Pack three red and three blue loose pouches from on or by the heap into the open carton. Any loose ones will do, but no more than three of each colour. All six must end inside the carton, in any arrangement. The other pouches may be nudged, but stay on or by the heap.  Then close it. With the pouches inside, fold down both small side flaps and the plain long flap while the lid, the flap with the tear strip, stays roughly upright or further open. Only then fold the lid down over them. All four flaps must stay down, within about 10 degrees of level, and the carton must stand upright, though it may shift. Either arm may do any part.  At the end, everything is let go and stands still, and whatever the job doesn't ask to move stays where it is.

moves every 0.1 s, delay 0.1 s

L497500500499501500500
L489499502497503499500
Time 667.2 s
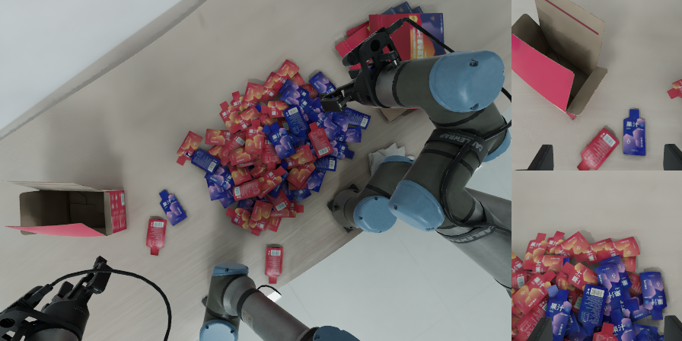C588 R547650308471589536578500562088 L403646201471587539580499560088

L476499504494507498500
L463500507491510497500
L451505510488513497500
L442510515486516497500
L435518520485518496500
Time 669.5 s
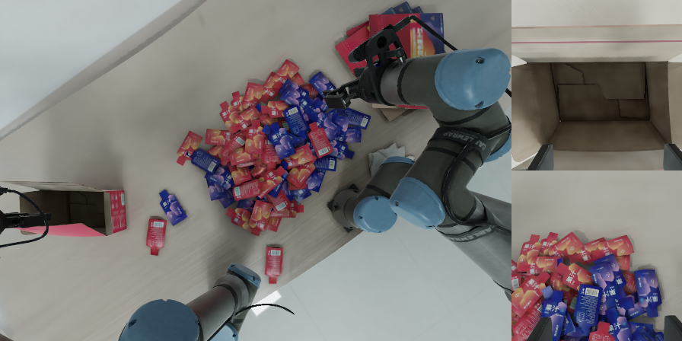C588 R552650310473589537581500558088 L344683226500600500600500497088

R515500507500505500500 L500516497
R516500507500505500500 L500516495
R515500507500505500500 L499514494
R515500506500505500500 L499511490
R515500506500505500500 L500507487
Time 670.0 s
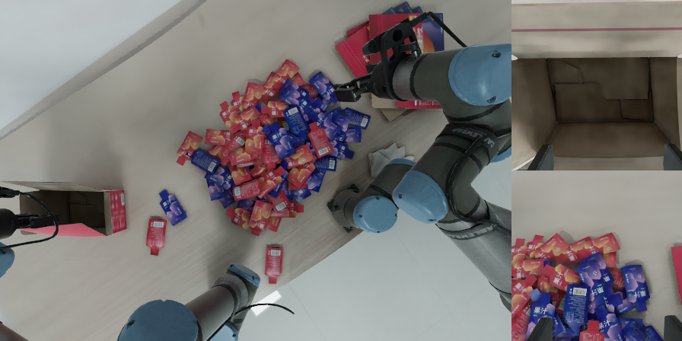C588 R558650313476589539586500552087 L343690224500600500600500497088

R516500506500505500500 L500502484
R516500506500505500500 L500500484
R516500505500505500500 L499498483
R515500505500505500500 L500498483
R516500505500505500500 L500497483
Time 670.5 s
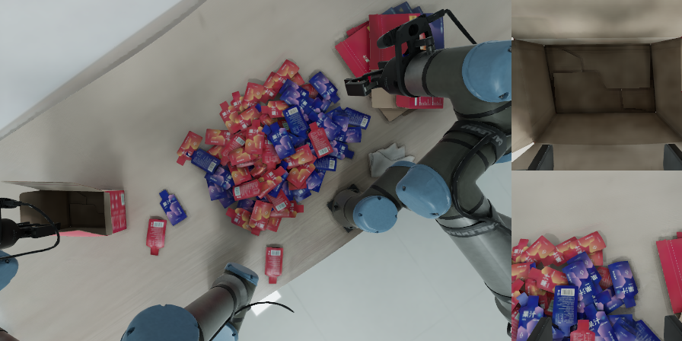C588 R565650316479589541589500545087 L343690216500600500600500497088

R516500505500505500500 L500498484
R516500504500505500500 L499498484
R516500504500505500500 L500498484
R516500504500505500500 L500499483
R517500504500505500500 L500499483
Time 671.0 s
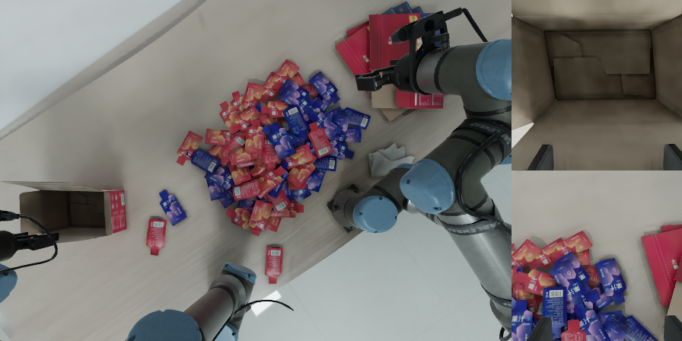C588 R573650318482589542593500538087 L343690209500600500600500497088

R516500503500505500500 L499500483
R516500503500505500500 L500501484
R516500503500505500500 L500502484
R517500503500505500500 L500503484
R517500502500505500500 L499503484
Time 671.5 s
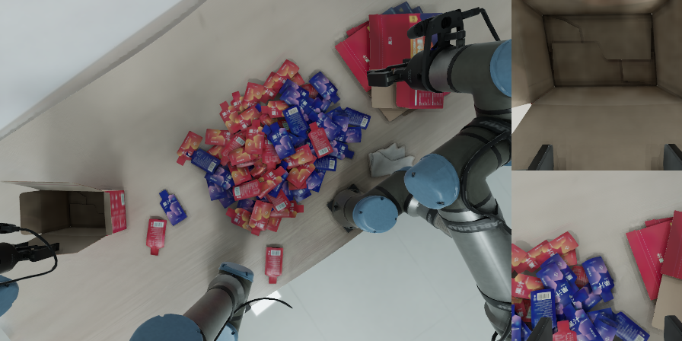C588 R580650319486589543595500530087 L343691202500600500600500497088

R516500502500505500500 L500505485
R516500502500505500500 L500505485
R516500502500505500500 L500506485
R517500501500505500500 L499506485
R516500501500505500500 L500506485
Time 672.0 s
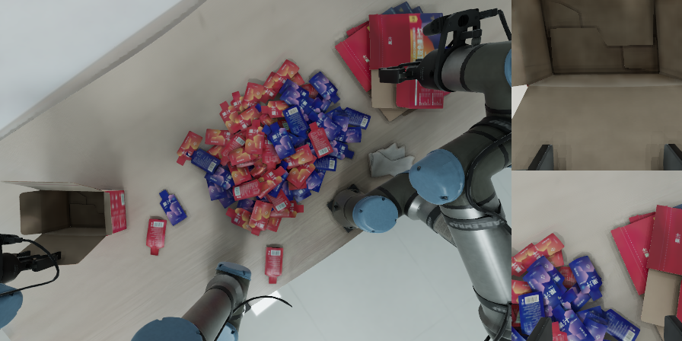C588 R587650320489589544597501523087 L343694195500600500600500497088

R517500501500505500500 L500506485
R516500501500505500500 L500506486
R511500500500503500500 L500504491
R509500500500503500500 L500501492
R510500500500503500500 L500499492
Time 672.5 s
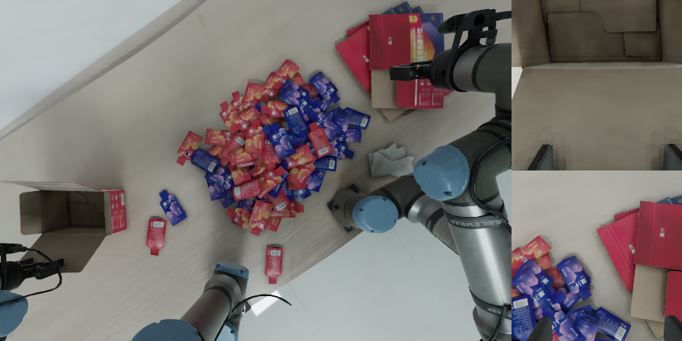C588 R593650320492589545599500517087 L343696190500600500600500497088

R511500500500504500500 L500498491
R507494500 L500493496
R502488500 L500487500
R501483500 L500483502
R500484500 L501482502
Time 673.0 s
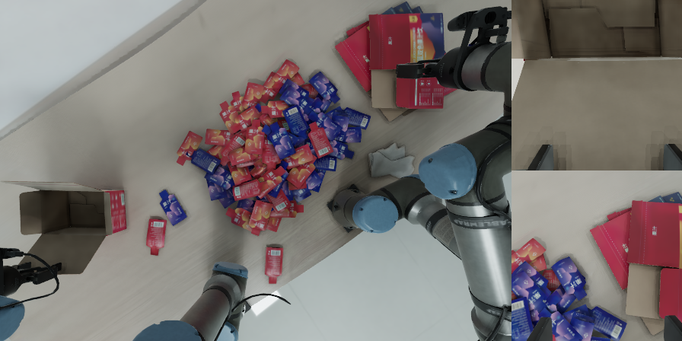C588 R596647320493589545599501514087 L342693188500600500600500497088

R500484501 L501482502
R500484501 L500482503
R500489501 L500488502
R500495500 L500494501
hold
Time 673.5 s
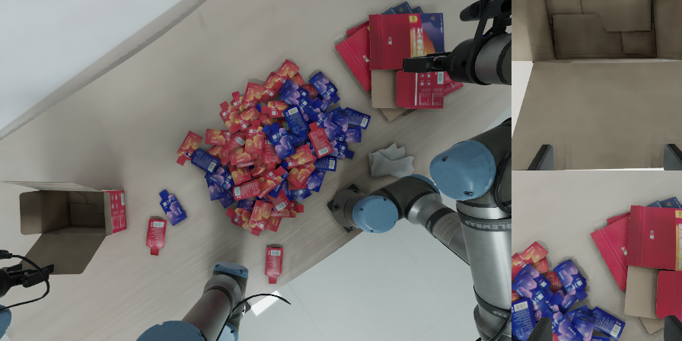C588 R596642320493589545599501514087 L342687189500600500600500497088

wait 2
L505500507500504499500
L517502525500514498500
L534503548501527497500
L552505567502539496500
L568506576503547494500
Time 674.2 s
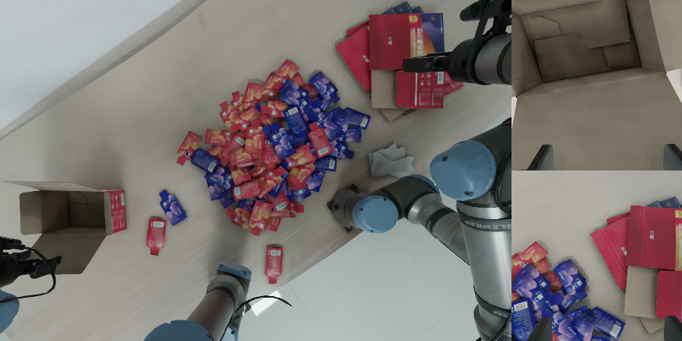C588 R596641320493589545599500514087 L353688203503600501595497470088

L578506577503552494500
L582506570503551494500
L577505558503546495500
L565504543502537495500
L543502526501524497500
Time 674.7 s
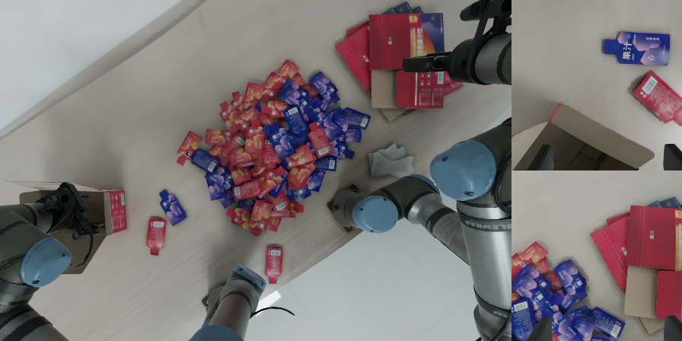C588 R596641320493589545599500514087 L387690232513599499549493413088

L520501511500511498500
L505501503
hold
hold
hold
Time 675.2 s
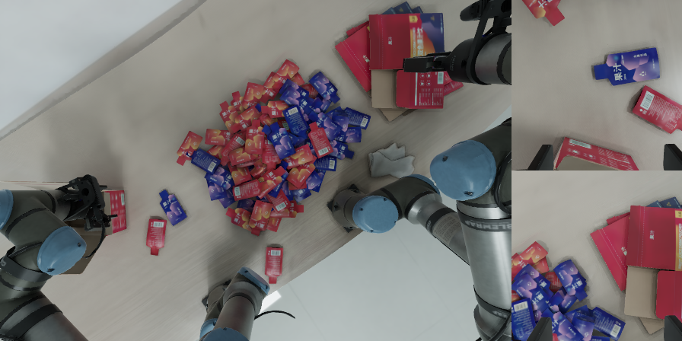C588 R596641320493589545599500514087 L392690235514599498540492409088

hold
L505504512501506500500
L521515543502521498500
L546532581503540495500
L573547607504554492500
L592555609504558491500
L564536568503537494500
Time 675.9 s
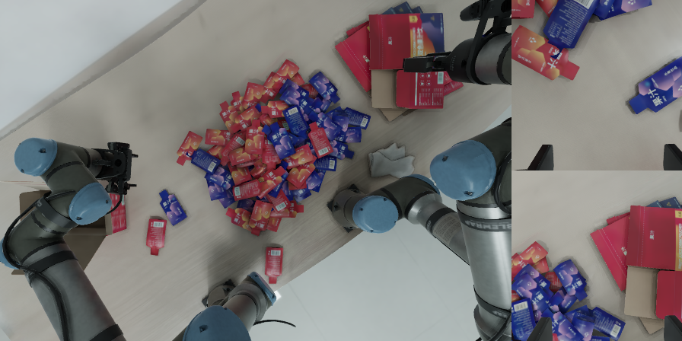C588 R596641320493589545599500514087 L414705269520598493481496402088

L559532551502530496500
L542522533501520497500
L536519528501517498500
L509505507500504499500
hold
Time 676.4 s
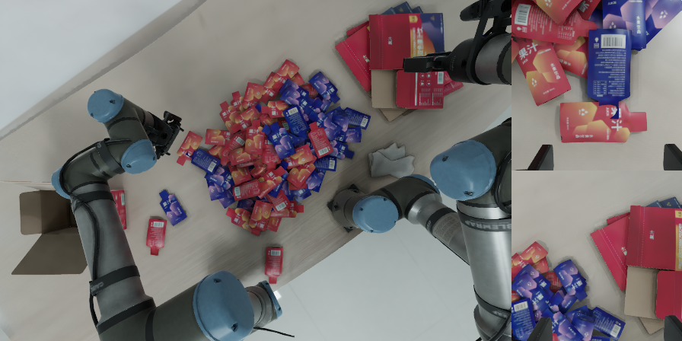C588 R596641320493589545599500514087 L432715284521597488452500412088

hold
hold
hold
L502504498501500501500
L507514496503502505500
L515525491505504510500
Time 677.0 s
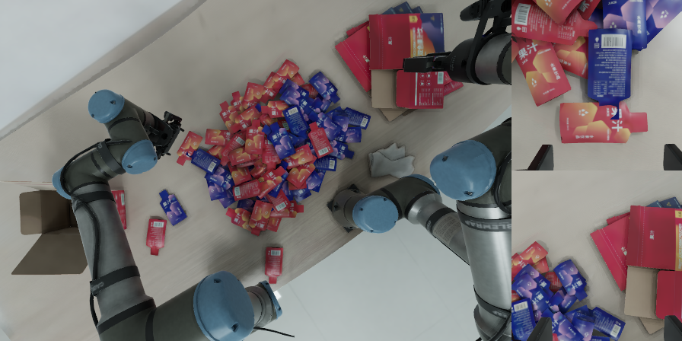C588 R596641320493589545599500514087 L433717284520597489452500412088

L522532487507505513500
L524532483508504513500
L522526483508503512500
L515516486505502508500
L508507493502501504500
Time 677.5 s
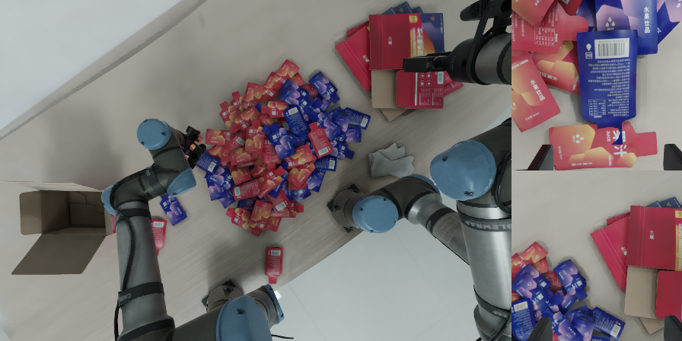C588 R596641320493589545599500514087 L442729277501600499446500416088

L502501498
hold
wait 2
L501505499500500499494
L503510497499499497494
L504515496498499495495
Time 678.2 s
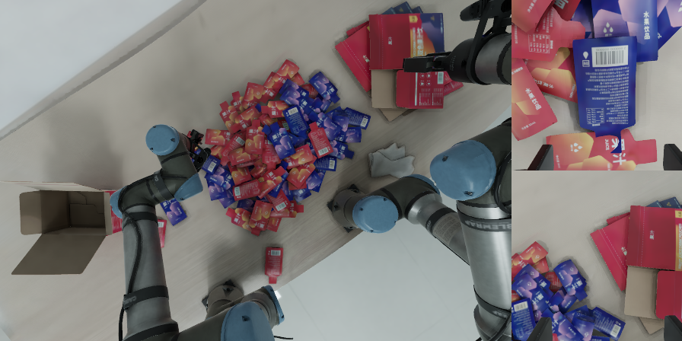C588 R596641320493589545599500514087 L443731276501600499446500416082

L504516496497498495500
L504517496496498495500
L505516496497498496500
L504516496497498495500
L504516496497498495500
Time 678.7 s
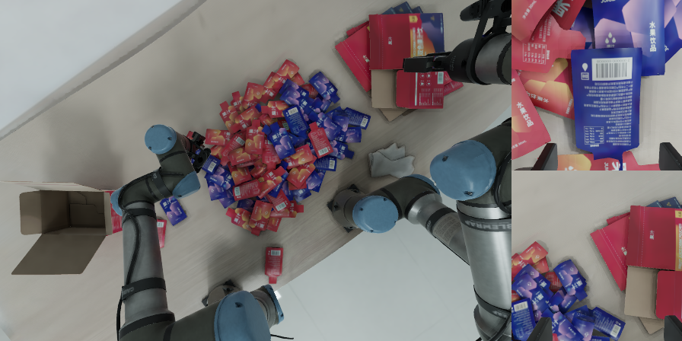C588 R596641320493589545599500514087 L445737275508600495449500414082

L503517497497499496500
L503516498
L502511499
L502511498
L502511499
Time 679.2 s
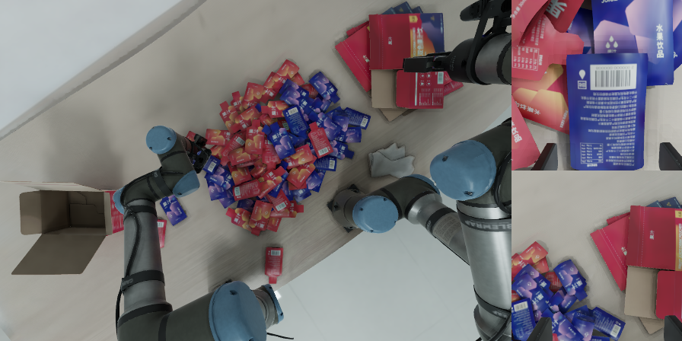C588 R596641320493589545599500514087 L446743274512599493449500414082

L502512499
L502509499
L502509499
L502508499
L502507499
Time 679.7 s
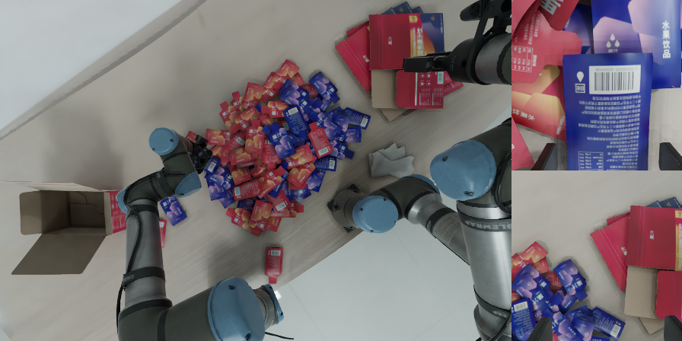C588 R596641320493589545599500514087 L446747274512599493449500414082

L502505499500500500494
L501504499500500500495
L501503500500500500490
L501502499500500499495
L501502499500500499490
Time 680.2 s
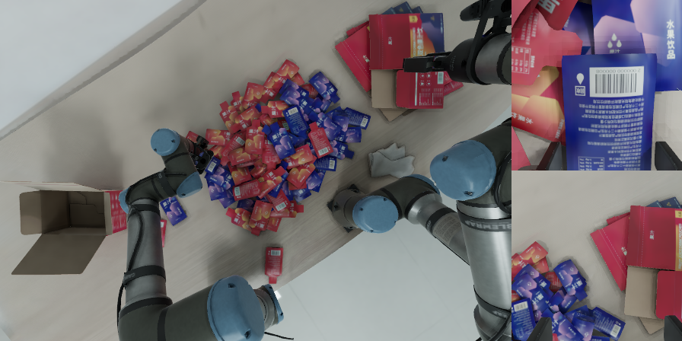C588 R596641320493589545599500514087 L447748273512599493449500414072

L500501499500500499494
L499500500499500500489
L499499500499500500495
L500499500500500500490
L501498500500500500491
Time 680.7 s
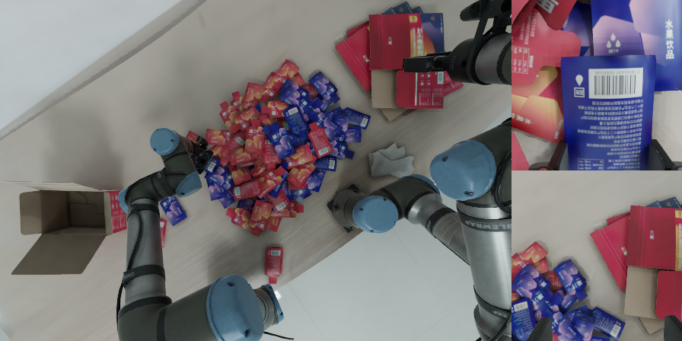C588 R596641320493589545599500514087 L446748273512599492449500414065

L500497501500500500486
L500495501500500500486
L500490501501500500476
L500486500501500500476
L501483500500500500461
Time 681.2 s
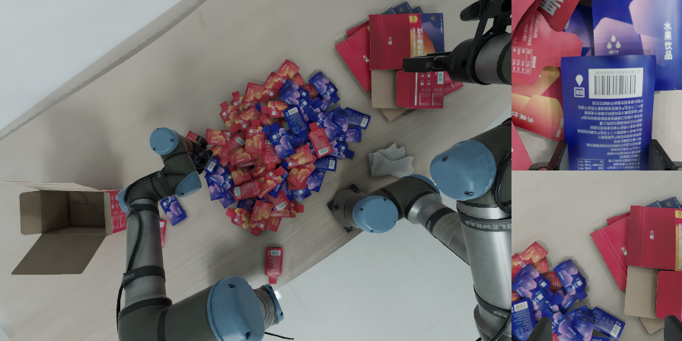C588 R596641320493589545599500514087 L447745273512599493449500414065

L500482500500500500461
L500488500500500500461
L500493500
hold
hold
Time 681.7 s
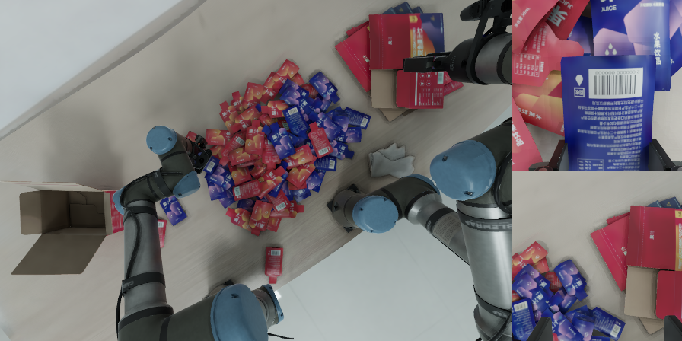C588 R596641320493589545599500514087 L447741273512599492449499414065

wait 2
L486487493501495501490
L452459472500482502490
L415425439500467504490
L434441449499474503490
L434434430500469504490
L440432414499465503490
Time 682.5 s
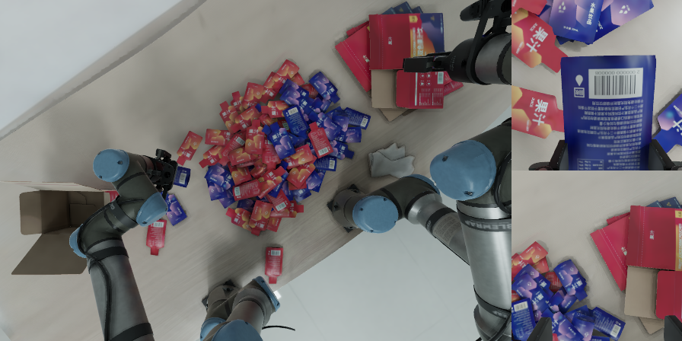C588 R596641320493589545599500514087 L423719255510599496480498402065

L447439423500469503490
L469456435499475502490
L483473455499483502490
L486477462499485502490
L498495491500497501490
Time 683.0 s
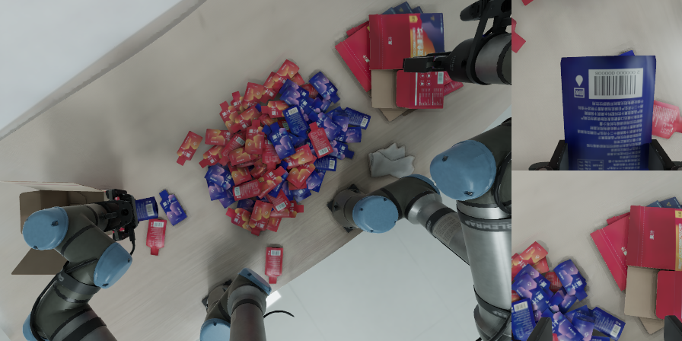C588 R596641320493589545599500514087 L405696225506600499522497403065

hold
hold
hold
hold
L486498502500496500490
L449492505500486501490
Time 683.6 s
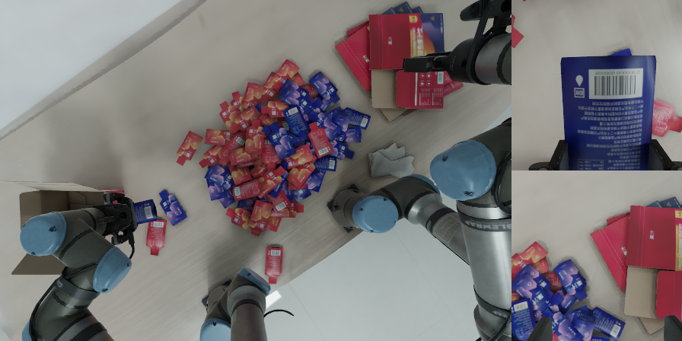C588 R596641320493589545599500514087 L404696225506600499523498403065

L400487505499473502490
L364488499499463504490
L353494488499460504490
L369500479499464504490
L409503480500475502490
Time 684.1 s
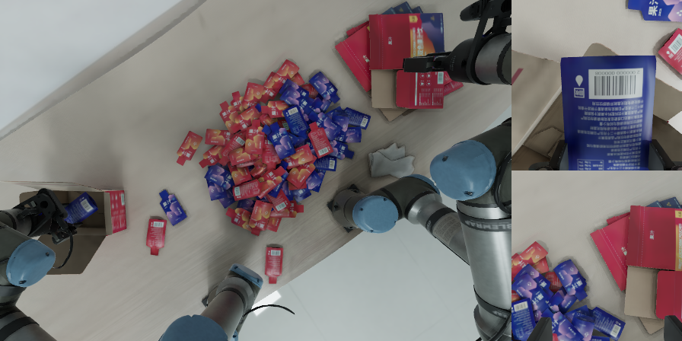C588 R596641320493589545599500514087 L350692223501600500568499427065

L458503489500489501490
L490502497
hold
hold
hold
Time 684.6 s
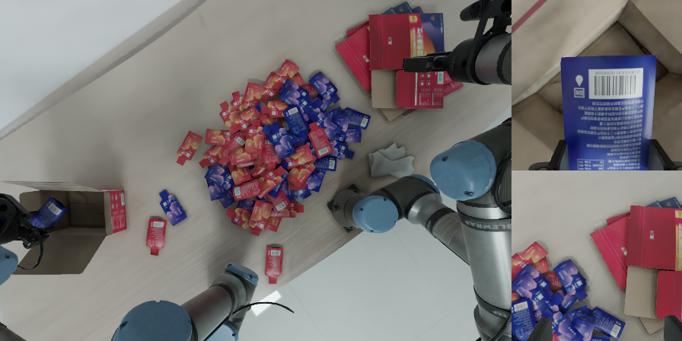C588 R596641320493589545599500514087 L340693220500600500575500434065

hold
L497511501
L490540504
L484577506
L484605506
L490612504
L497599501
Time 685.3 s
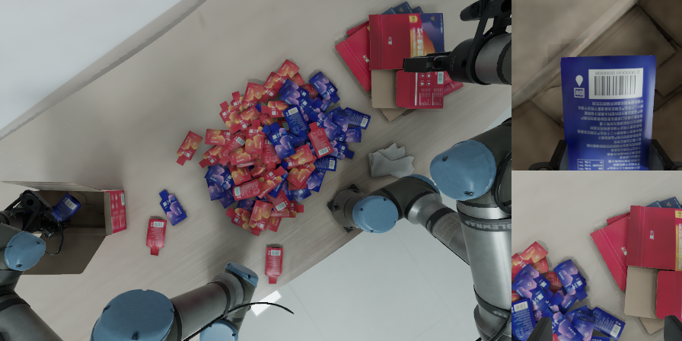C588 R596641320493589545599500514087 L334726222500600500575500434065

L502568499
L502532499
L501509499
hold
hold
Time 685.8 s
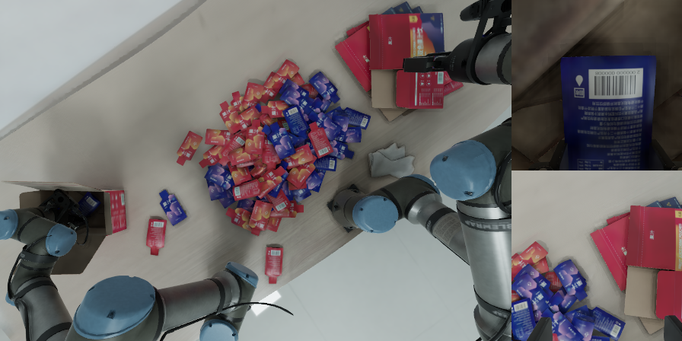C588 R596641320493589545599500514087 L335742222500600500575500434065

hold
L500500500500499500514
L500500500500499500511
L500500500500500500511
L500500500500500500505
hold
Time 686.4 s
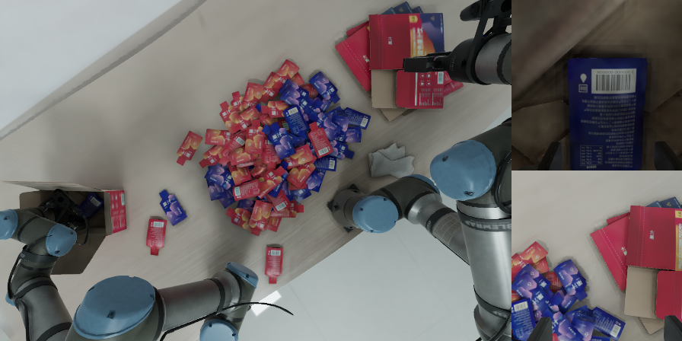C588 R596641320493589545599500514087 L335742222500600500575500434076

hold
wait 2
L499494500
L498477500
L498452501
L499425500
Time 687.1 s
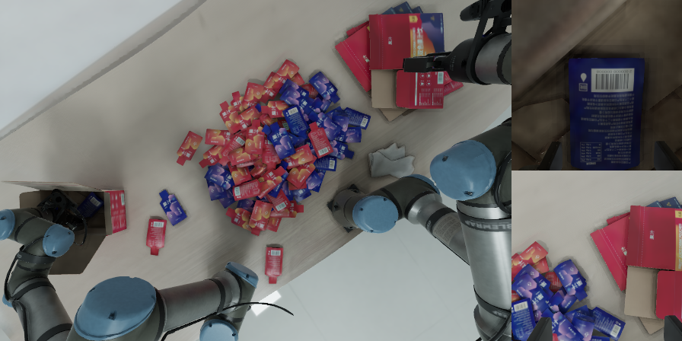C588 R596641320493589545599500514087 L334736222501600500575500434076

L504407499
L511395496
L519390492
L526390489
L532397487
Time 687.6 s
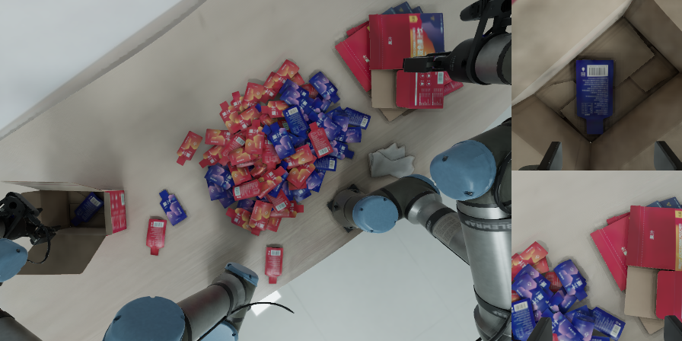C588 R596641320493589545599500514087 L340691220501600500575500434076

L533411487
L530431488
L520456492
L510480496
L502494499
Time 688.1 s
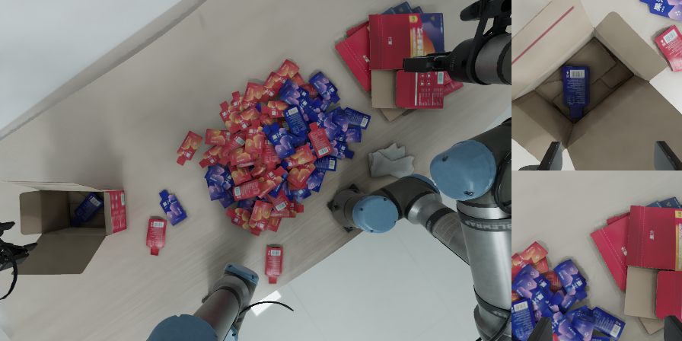C588 R596641320493589545599500514087 L351663215500600500575500434076

hold
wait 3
L507502506500502500500
L526512523501505499500
L556526546503510498500
L588540565505514496500
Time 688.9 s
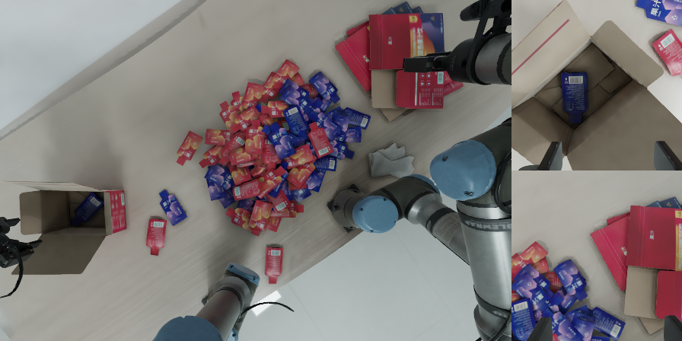C588 R596641320493589545599500514087 L360667222501600501572500430076

L617551570505518495500
L583536545503512496500
L597539538503513496500
L618546533504516495500
L608542527503514495500
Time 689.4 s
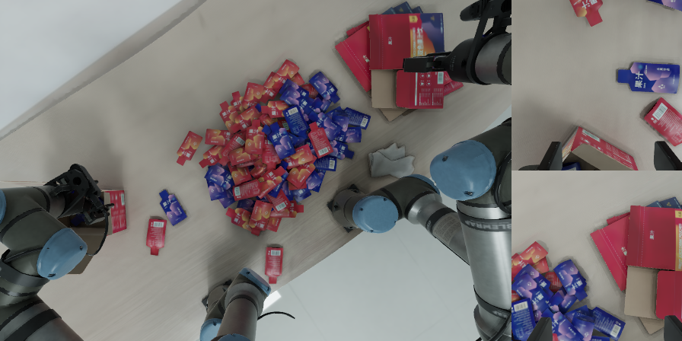C588 R596641320493589545599500514087 L407687246509599506553500415076

L607541512503514495500
L615545500502515494500
L604541498502514495500
L589534489502512495500
L583533481502511496500
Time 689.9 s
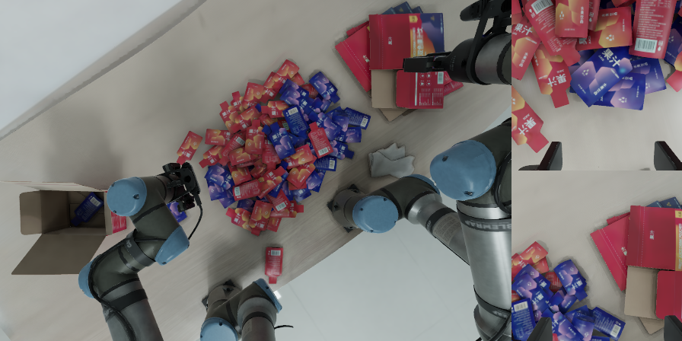C588 R596641320493589545599500514087 L450704248518598507535500406076

L597539473501513495500
L560524480500508497500
L526510490500504498500
L507502498
hold
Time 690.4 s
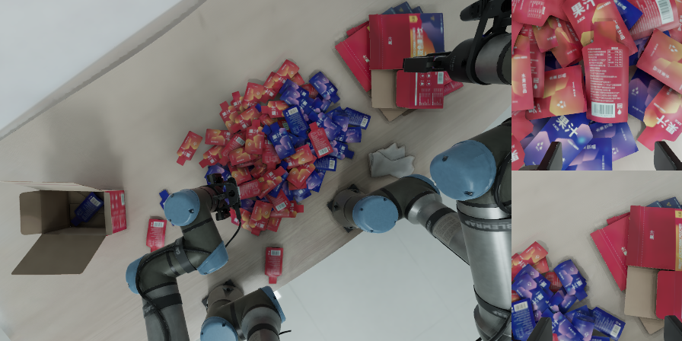C588 R596641320493589545599500514087 L476714240524597505523500403076

hold
hold
L504504500499499502500
L512513501496498507500
L522523501494496513500
L529528502494495517500
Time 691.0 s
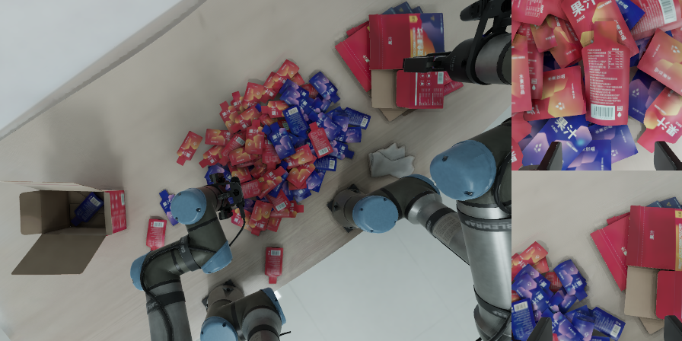C588 R596641320493589545599500514087 L480718240516599502525498403076

L529525503497495517500
L522518502499497512500
L511509500500498506500
L502503499
hold
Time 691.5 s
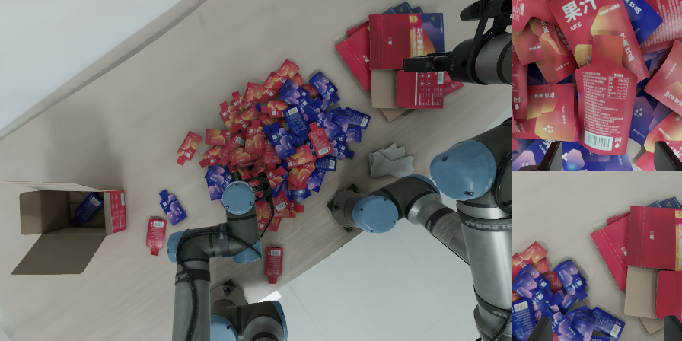C588 R596641320493589545599500514087 L488725241500600500530500405076

hold
hold
L505503502498501497506
L510505504496502494506
L514506506495503492506
L514506506495502493500
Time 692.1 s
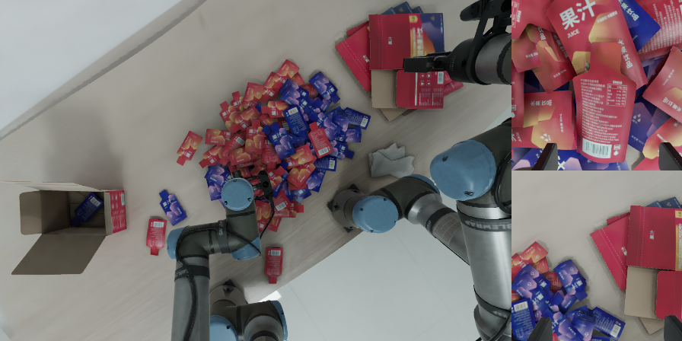C588 R596641320493589545599500514087 L491726242505600496528495404082

L514506506495502493500
L514506506495502493500
L514506506495503492500
L513507506495502493500
L512509504495502494500
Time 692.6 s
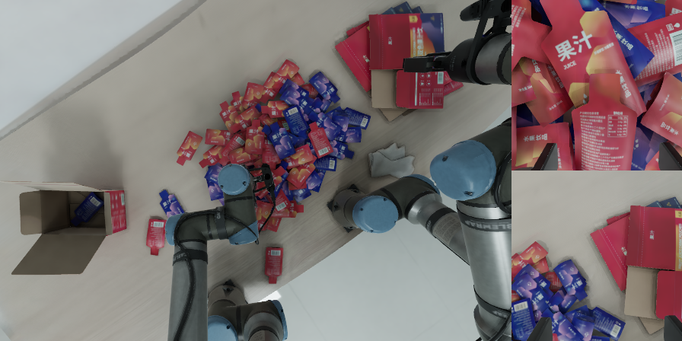C588 R596641320493589545599500514087 L497729245516598488523485404082

L510511503497501496500
L508513500498501498500
L505515500
L504513498
L502511498
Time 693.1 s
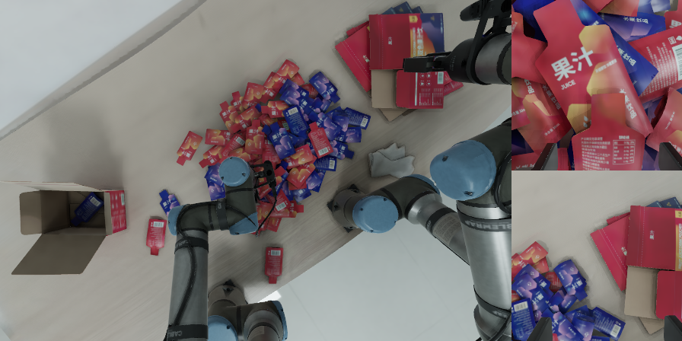C588 R596641320493589545599500514087 L500735245519597485522481404082

L502507498
L501506499
L501503500500500500495
L501502499500500500495
L501501499500500500490
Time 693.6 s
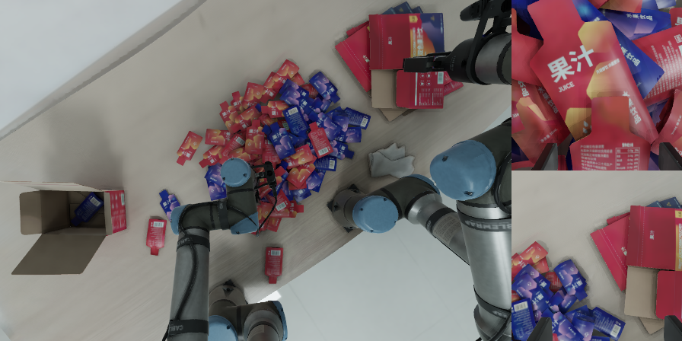C588 R596641320493589545599500514087 L501737245519597485522481404077

L501501499500500500495
L500500500500500500490
L500500500500500500495
L500499500500500500490
L500498500500500500495
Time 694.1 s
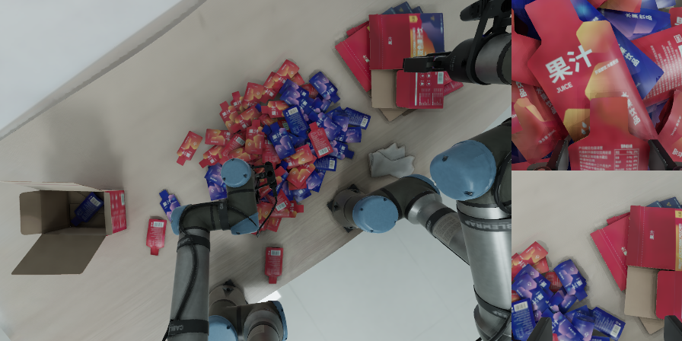C588 R596641320493589545599500514087 L501737245519597485522481404066

L500498501500500500490
L500497501500500500494
L499497501500500500490
L499496501500500500494
L499491501501500500484
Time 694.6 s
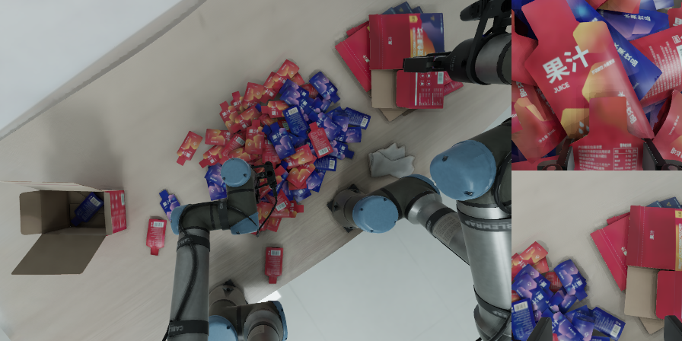C588 R596641320493589545599500514087 L501736245519597484522480404056

L499486501501500500485
L500482501501500500470
L500482501500500500470
L500482501500500500470
L500483500
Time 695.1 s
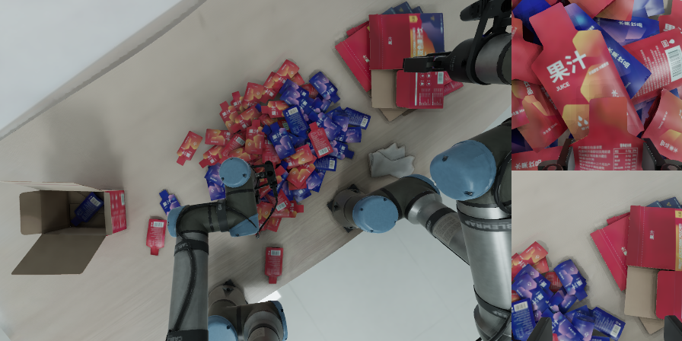C588 R596641320493589545599500514087 L501730245519597485522481404056

L500483501
L500483501
L500483500
L501483500
L501488500
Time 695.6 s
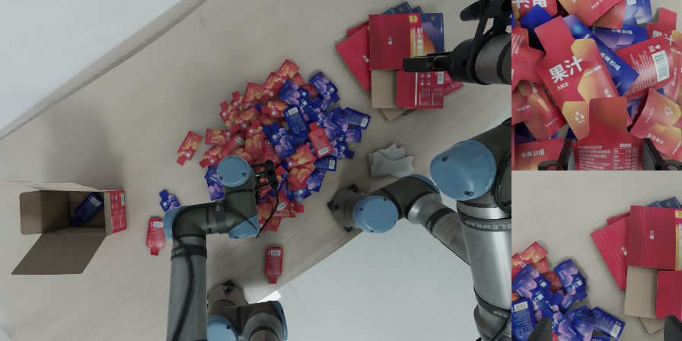C588 R596641320493589545599500514087 L501723245519597485522481404056

L500494501
hold
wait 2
L496498503501498500490
L483494509502492500490
L464488519503483500490
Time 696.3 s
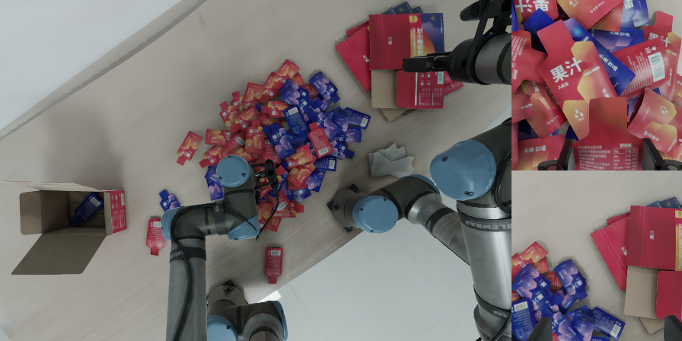C588 R596641320493589545599500514087 L499721246520597486525481405056

L443481527504474500490
L424475531505466500490
L406470529506460500490
L391465524506455499490
L378461515507451499490
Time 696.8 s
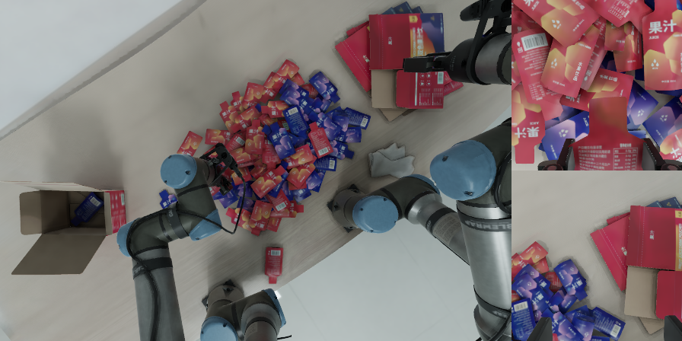C588 R596641320493589545599500514087 L464709258522597505570488430056

L369458504507449499490
L365456489508448500490
L365455476508449500490
L371455462509450500490
L380456453508453499490
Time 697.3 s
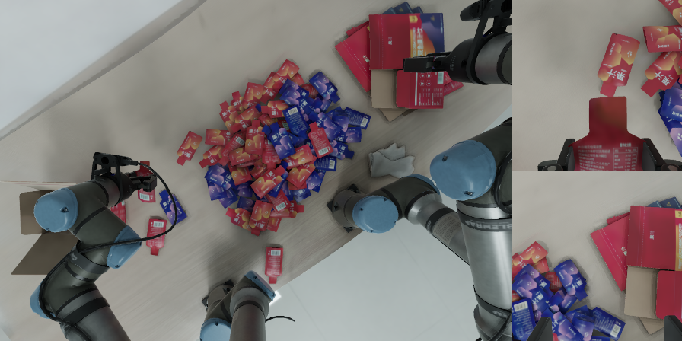C588 R596641320493589545599500514087 L404690252508595530600491501056

L395459446508457499490
L411463445507463500490
L430469449507469500490
L448476459505477500490
L469485474503486500490
